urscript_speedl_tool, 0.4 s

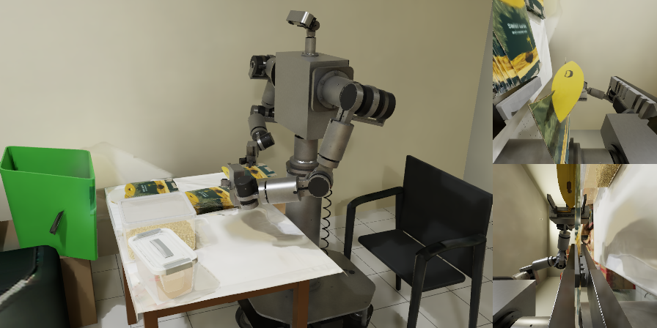R 16 729 1952, -9 1 -100, 0 100 1, 2. L -67 709 1816, -27 0 96, -1 -100 0, 78. Camera 908, 0 34 94, 100 0 0

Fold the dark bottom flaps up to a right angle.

speedl(in_tool([0.057, -0.006, 0.023, 0.00, 0.00, 0.00]), a=5) # right
rq_move(255) # right
speedl(in_tool([-0.057, 0.003, -0.001, 0.01, 0.10, 0.02]), a=5) # left
rq_move(1) # left
